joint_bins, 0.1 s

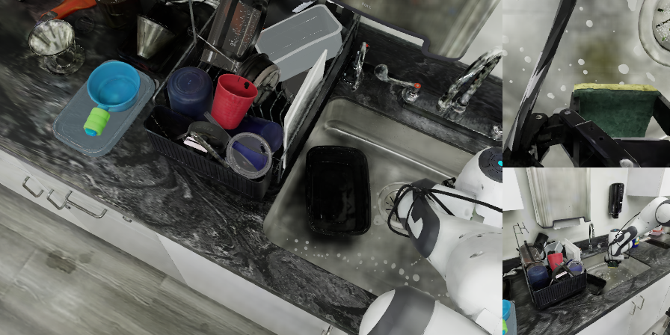R joints -20 62 3 -82 -17 149 47, 692 -233 -80, 8 -14 -99, 81 59 -2, 69. Camera 220 101 1000, 38 12 -92, 32 -95 0

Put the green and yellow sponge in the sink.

128 133 128 133 128 129 127 87
